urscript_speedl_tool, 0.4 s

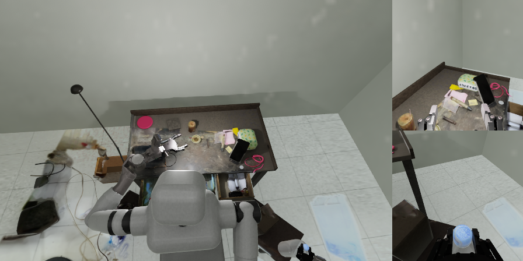R 555 1174 13, 38 48 79, 91 -4 -42, 30. L -84 962 530, 86 9 51, 51 0 -86, 70. Camera 1270, -1 85 53, 100 1 0

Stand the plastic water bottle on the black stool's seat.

speedl(in_tool([-0.013, 0.000, 0.013, 0.00, 0.00, 0.00]), a=5) # right
rq_move(204) # right
speedl(in_tool([0.000, 0.000, 0.000, 0.00, 0.00, 0.00]), a=5) # left
rq_move(0) # left
